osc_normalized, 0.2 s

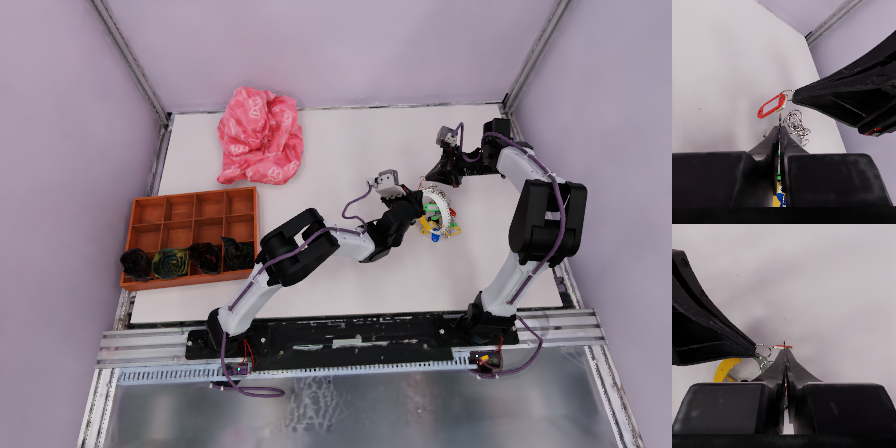R 395 -229 115, 30 83 -47, 94 -34 -1, 2. L 358 -198 91, 90 -41 -13, -22 -69 69, 2. Camera -177 47 947, 47 -2 -89, -5 -100 0

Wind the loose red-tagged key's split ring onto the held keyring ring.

[0.000, 0.000, 0.000, 0.000, 0.000, 0.000, 1.00, -0.009, -0.007, -0.001, 0.000, 0.000, 0.000, 1.00]
